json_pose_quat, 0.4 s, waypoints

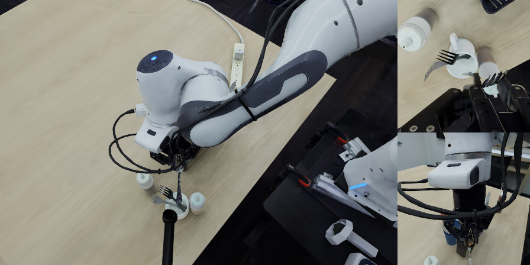R 423 462 238, -22 11 -97, -51 -86 2, 26. Camera 211 593 921, 32 -32 -89, -69 -72 0
{"arm": {"position": [0.423, 0.462, 0.238], "rotation": [0.024, -0.957, 0.261, 0.122], "gripper": 0.026}}

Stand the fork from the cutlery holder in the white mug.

{"arm": {"position": [0.429, 0.474, 0.235], "rotation": [0.036, -0.959, 0.256, 0.118], "gripper": 0.000}}
